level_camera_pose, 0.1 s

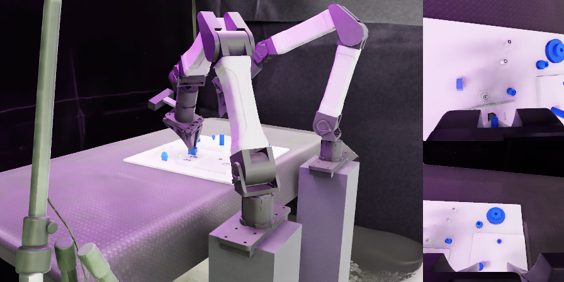R 47 256 1360, -61 71 35, 49 -1 87, 45. L -57 334 1207, -15 89 43, 54 -29 79, 10. Camera 382, 0 25 97, 100 0 0
R512564590439571535549499587045 L486584552485589543554471579010

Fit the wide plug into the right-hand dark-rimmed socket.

R512564590439571535549499587046 L486585552484589543554471579000
